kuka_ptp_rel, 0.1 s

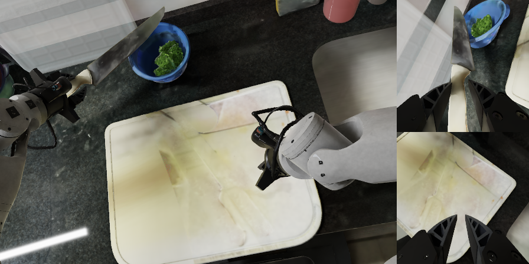R joints 26 -35 -28 -141 145 38 -52, 284 -79 119, 26 23 -94, 66 -75 0, 17. L joints 35 -19 -37 -86 -20 19 -44, 576 350 139, 66 -29 -69, -74 -42 -52, 38. Camera 97 -14 870, 36 10 -93, -16 -97 -17

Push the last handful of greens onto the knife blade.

R: GRIP(16.0)
L: PTP_REL {A1 0.37, A2 0.27, A3 -0.02, A4 -0.67, A5 0.29, A6 -0.10, A7 1.10}
L: GRIP(0.0)
